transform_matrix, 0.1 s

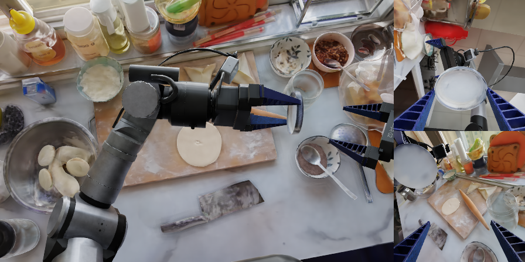R 335 -327 245, 52 78 -34, 68 -62 -39, 103. L 363 -202 323, -20 -98 0, 17 -4 98, 85. Camera 201 8 1013, 22 -4 -97, -18 -98 0
right matrix: 0.522 0.677 0.519 0.335 0.028 -0.622 0.783 -0.327 0.852 -0.394 -0.343 0.245; gripper: 0.103
left matrix: 0.964 0.170 -0.205 0.363 -0.202 -0.036 -0.979 -0.202 -0.174 0.985 -0.001 0.323; gripper: 0.085

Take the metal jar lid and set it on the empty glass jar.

right matrix: 0.528 0.736 0.424 0.335 -0.017 -0.490 0.872 -0.300 0.849 -0.467 -0.246 0.261
left gripper: 0.044
